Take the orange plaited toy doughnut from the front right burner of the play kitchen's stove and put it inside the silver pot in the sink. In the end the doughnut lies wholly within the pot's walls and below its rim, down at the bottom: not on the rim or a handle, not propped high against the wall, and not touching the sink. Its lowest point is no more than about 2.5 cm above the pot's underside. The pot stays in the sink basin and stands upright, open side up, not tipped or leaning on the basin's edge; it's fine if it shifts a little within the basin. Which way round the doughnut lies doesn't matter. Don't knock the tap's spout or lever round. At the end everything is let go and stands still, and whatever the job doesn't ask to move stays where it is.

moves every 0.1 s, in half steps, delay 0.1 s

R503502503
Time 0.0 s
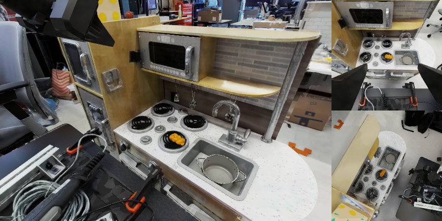C533 R465516329546564561579501439087

R509504512498496499500
R518508522493492498500
R527516535489488497500
R536522547489484497500
R543532557487480497500
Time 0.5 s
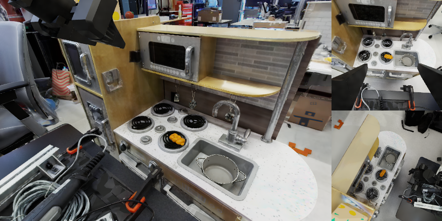C533 R469519333543567560583497444086

R551542564484478496500
R556554569484474494500
R559568572482472494500
R561580572482470494500
R563592571484468494500
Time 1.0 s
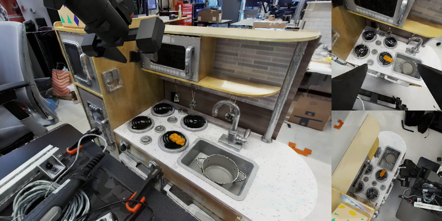C533 R482531347533573559592489462086

R562604569484468496500
R561614565486468495500
R555624557486468495500
R549630550489466497500
R543632541491468496500
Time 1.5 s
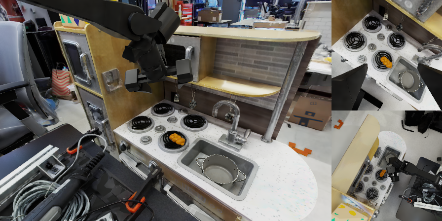C533 R499562364517581556598483494086

R535632533493470498500
R529628526493472498500
R521622519495474497500
R515610513497476497500
R512594505497480497500
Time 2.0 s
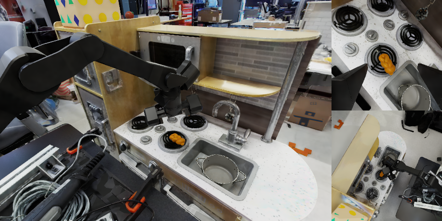C533 R507595370504584554596482520086

R507574504498484499500
R505554503500490498500
R502530501502494500500
R500512500
hold
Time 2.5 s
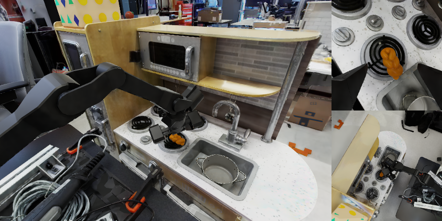C533 R508610371499584554594482530086

hold
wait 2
R501508506498500499500
R501520512
R501522512498502499500
R499524513496502501495
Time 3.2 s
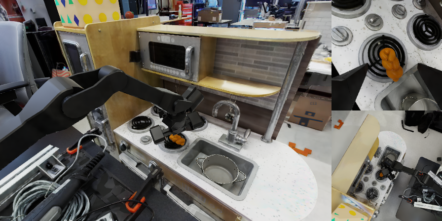C533 R508613372499585553594482530086

R501524514496502501495
R501520512498500500490
R500522510498500500490
R501522512500500500495
R500514510500500500496
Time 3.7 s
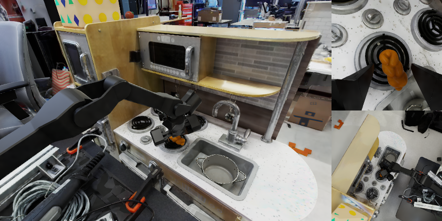C533 R508618375499586551594483530068

R500512508500500500490
R502510508500500500490
R499512506500500500494
R498510507500500500490
R501504504500502500490
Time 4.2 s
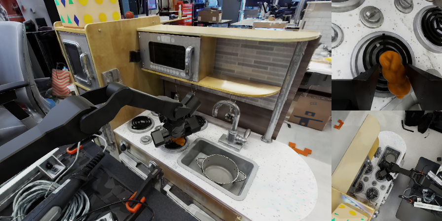C533 R508621376499586551594483530045

R500504500500500500490
R500492498500500500490
R500498498500502500490
R498500499500500500495
R498500500500500500490
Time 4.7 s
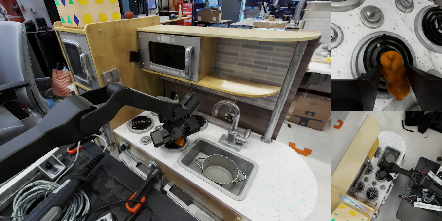C533 R508622376499586551594483530039

R502500500500500500495
R500498500500500500495
R498488499500500500495
R498476499500500500505
R498470499
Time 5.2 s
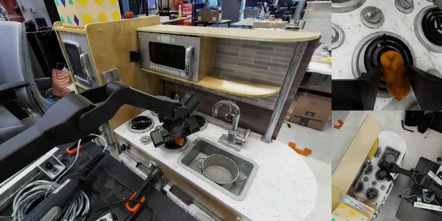C533 R508620376499586551594483530038

R498470499
R497472497
R498470499
R498478499
R498490500
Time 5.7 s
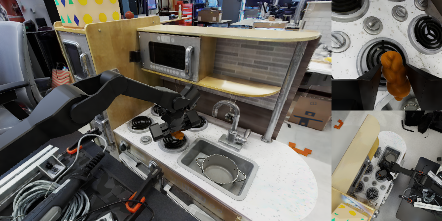C533 R508613376500586552594482530038

hold
hold
hold
R505500497498504500500
R516502490499512502500
R531504482499524504500
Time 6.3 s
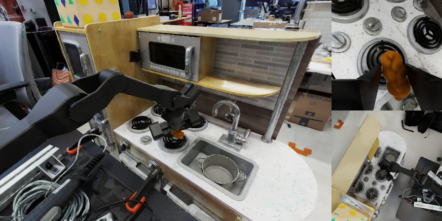C533 R508612376500586551594483528038

R547508474499538506500
R559510465500548508500
R567508461502556510500
R573506453504562509500
R577508446506566509500
